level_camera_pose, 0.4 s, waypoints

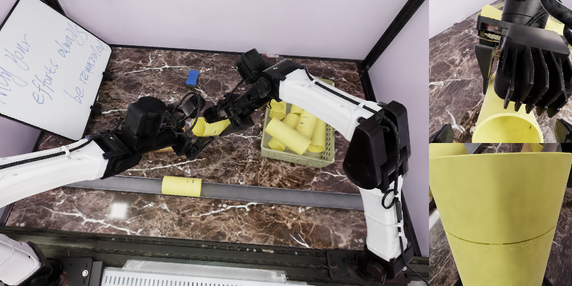R 25 618 372, -65 75 -15, -41 -18 89, 52. L -30 569 338, 70 51 51, 59 -1 -80, 90. Camera 724, 2 89 46, 100 -2 0
R506654343435575485459482589052 L493642334570551551559499420090

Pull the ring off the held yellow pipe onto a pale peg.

R506654343435575486459482589012 L493642334570550551559499419012
